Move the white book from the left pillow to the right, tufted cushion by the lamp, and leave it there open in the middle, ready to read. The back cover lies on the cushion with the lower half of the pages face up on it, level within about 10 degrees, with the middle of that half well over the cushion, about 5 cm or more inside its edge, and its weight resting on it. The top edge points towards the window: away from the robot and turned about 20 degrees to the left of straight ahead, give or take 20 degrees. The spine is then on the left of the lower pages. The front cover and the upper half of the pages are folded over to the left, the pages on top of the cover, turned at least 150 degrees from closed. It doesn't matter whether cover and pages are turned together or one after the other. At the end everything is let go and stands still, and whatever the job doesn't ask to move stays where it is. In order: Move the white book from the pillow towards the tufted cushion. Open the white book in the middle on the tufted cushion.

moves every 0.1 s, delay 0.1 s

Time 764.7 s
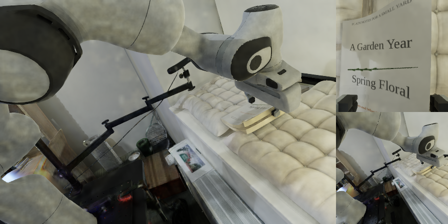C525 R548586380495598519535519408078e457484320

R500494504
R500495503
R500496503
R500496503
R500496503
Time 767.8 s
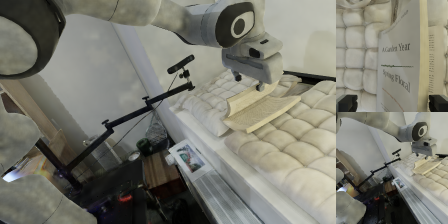C525 R545569391492598518536520409079e453476325

R498504504500503499500
R498504504500503499500
R498504504500503499500
R498504504500503499500
R496500510499503498500
R494496516498503497500
R491493523496503497500
R489491528494502496500
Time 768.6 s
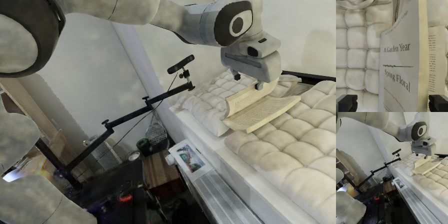C525 R544567393493598517535519408079e452475326

R488492530493502496500
R489495528492502496500
R490500525491502496500
R492503520491503495500
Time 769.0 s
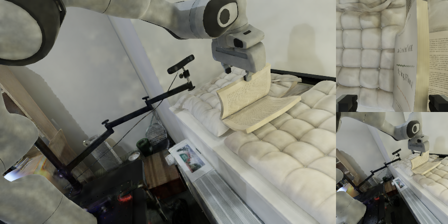C525 R540562404494599514536515408079e451473331

R494506517490503495500
R495508514490503495500
R496508511489503495500
R497507509490504495500
